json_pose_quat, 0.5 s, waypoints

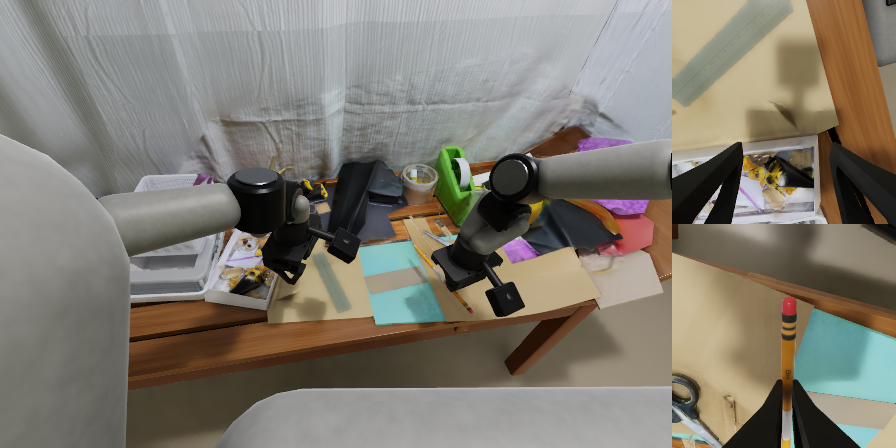R 416 -163 70, 4 1 -100, -40 92 0, 6. L 428 127 114, 0 1 -100, -96 30 0, 55. Base. Camera 65 59 597, 70 0 -72, -1 -100 0
{"right": {"position": [0.416, -0.163, 0.070], "rotation": [0.019, -0.205, 0.979, 0.003], "gripper": 0.006}, "left": {"position": [0.428, 0.127, 0.114], "rotation": [0.003, -0.593, 0.805, 0.002], "gripper": 0.055}, "base": [0.000, 0.000, 0.000]}

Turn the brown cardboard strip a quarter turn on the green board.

{"right": {"position": [0.419, -0.112, 0.070], "rotation": [0.027, -0.181, 0.983, 0.000], "gripper": 0.000}, "left": {"position": [0.412, 0.171, 0.121], "rotation": [-0.001, -0.536, 0.844, 0.002], "gripper": 0.056}, "base": [0.000, 0.000, 0.001]}
